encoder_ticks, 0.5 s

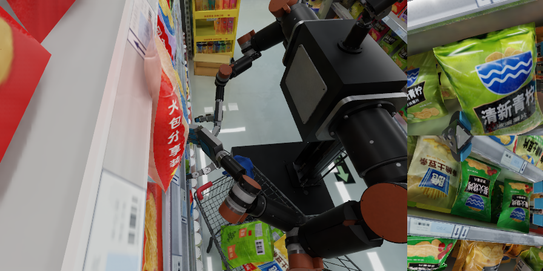R joints 130 -68 -141 -72 -64 -46 10, 456 -186 -380, 99 -10 -9, -13 -93 -33, 138, tips -101 -35 149, -161 -197 129, -134 -217 126, -104 -234 124. L joints -110 -87 -74 103 -56 -64 -53, 531 158 -151, 91 40 -13, 42 -88 23, 115, tips -103 37 147, -143 183 139, -108 191 140, -75 199 139. Camera 484 542 583, -5 -56 -83, -100 9 0
3531,1276,442,1230,1323,1527,2162,138,-101,-35,149,-161,-197,129,-134,-217,126,-104,-234,124,801,1062,1206,3217,1408,1321,1449,115,-103,37,147,-143,183,139,-108,191,140,-75,199,139

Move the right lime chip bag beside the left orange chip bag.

3531,1276,442,1230,1323,1527,2162,140,-101,-36,149,-161,-196,130,-133,-217,126,-103,-233,125,793,1052,1233,3206,1440,1351,1423,96,-103,37,147,-142,183,139,-108,191,140,-75,199,139
